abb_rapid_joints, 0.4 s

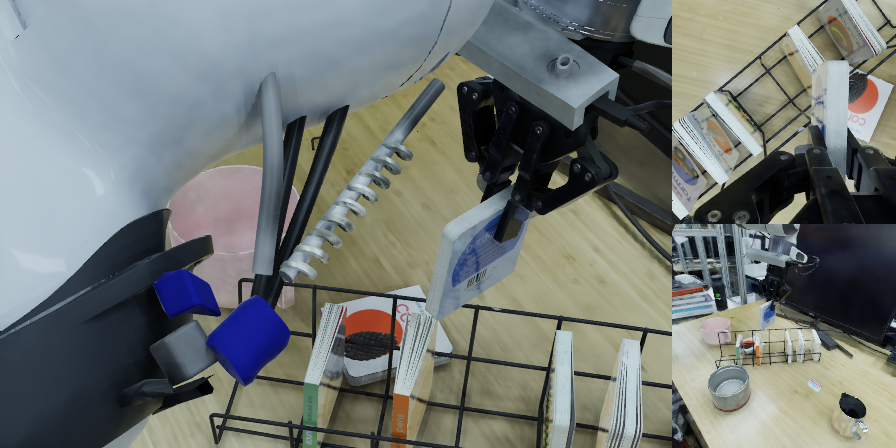R joints -28 48 61 -80 -35 93 12, 628 153 211, -25 -1 -97, -31 95 7, 14. Camera 307 -318 710, 28 69 -67, 93 -37 0
MoveAbsJ [-28.5,48.0,60.7,-79.6,-34.6,93.2,12.3], vmax, fine, tool0;
g_MoveTo 13.6;

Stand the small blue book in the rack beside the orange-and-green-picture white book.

MoveAbsJ [-33.2,42.9,59.1,-86.7,-34.2,97.2,15.4], vmax, fine, tool0;
g_MoveTo 0.1;
